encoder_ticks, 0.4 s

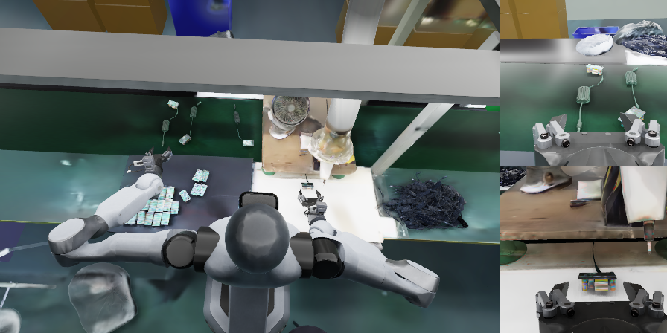R joints -96 19 10 134 61 3 43, 378 -274 47, 85 0 -52, -1 -100 -1, 78. L joints 128 -3 -65 -111 -89 -6 -29, 538 470 130, 89 13 -44, 14 -99 -1, 76. Camera -146 21 1279, 46 0 -89, 4 -100 2
953,2267,2167,3570,2740,2084,2538,78,3501,2017,1306,781,1037,1983,1717,76

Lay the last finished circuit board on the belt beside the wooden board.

958,2272,2170,3559,2743,2075,2528,73,3501,2017,1306,781,1037,1983,1717,76
